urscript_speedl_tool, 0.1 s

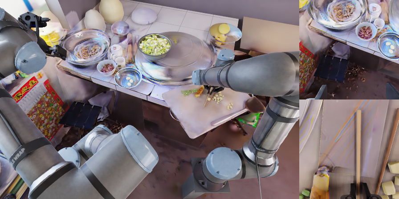R 378 912 688, 0 100 0, 89 0 -46, 16. L -405 505 564, 0 88 47, 100 0 1, 88. Camera 940, -1 82 57, 100 1 0

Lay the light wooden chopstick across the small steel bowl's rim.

speedl(in_tool([-0.002, 0.002, -0.012, 0.00, 0.00, 0.00]), a=5) # right
rq_move(255) # right
speedl(in_tool([0.000, 0.000, 0.000, 0.00, 0.00, 0.00]), a=5) # left
rq_move(0) # left
